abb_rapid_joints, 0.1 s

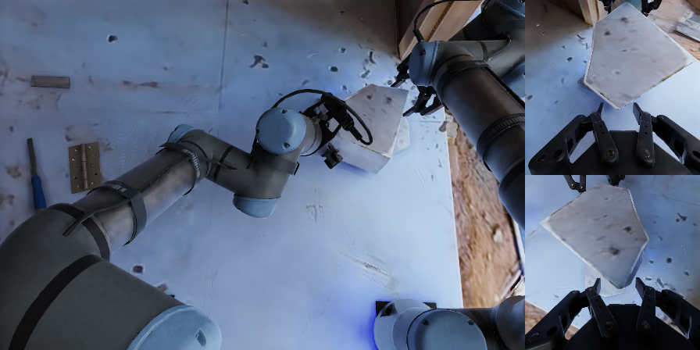R joints -87 -110 -103 -68 118 -113, 528 -290 97, -18 46 -87, 93 37 0, 70. L joints -116 -102 -125 -17 77 24, 417 -113 99, 28 -38 -88, -81 -59 0, 60. Camera 74 16 973, 29 2 -96, 3 -100 -1
T_ROB_R: MoveAbsJ [-87.5,-109.7,-103.5,-67.5,117.5,-112.6], vmax, fine, tool0;
T_ROB_R: g_MoveTo 69.6;
T_ROB_L: MoveAbsJ [-115.5,-102.3,-125.3,-16.9,77.3,24.3], vmax, fine, tool0;
T_ROB_L: g_MoveTo 59.6;

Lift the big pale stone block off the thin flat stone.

T_ROB_R: MoveAbsJ [-87.6,-109.1,-105.3,-64.8,118.1,-109.8], vmax, fine, tool0;
T_ROB_R: g_MoveTo 69.8;
T_ROB_L: MoveAbsJ [-116.3,-102.6,-125.6,-15.9,78.4,21.8], vmax, fine, tool0;
T_ROB_L: g_MoveTo 60.0;
